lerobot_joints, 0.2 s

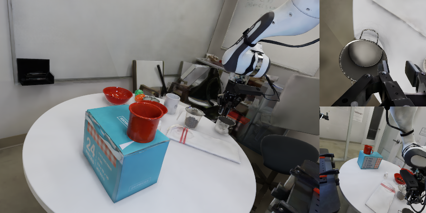R joints -22 53 -15 -93 20 144 -16, 555 -396 123, 2 0 -100, 51 86 0, 32. Camera 247 500 464, 57 -72 -41, -69 -68 23
{"j1.pos": -21.8, "j2.pos": 52.8, "j3.pos": -15.5, "j4.pos": -92.6, "j5.pos": 20.5, "j6.pos": 143.9, "j7.pos": -16.4, "grip.pos": 36}

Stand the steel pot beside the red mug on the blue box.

{"j1.pos": -22.8, "j2.pos": 55.8, "j3.pos": -15.4, "j4.pos": -87.6, "j5.pos": 19.8, "j6.pos": 140.9, "j7.pos": -16.7, "grip.pos": 36}
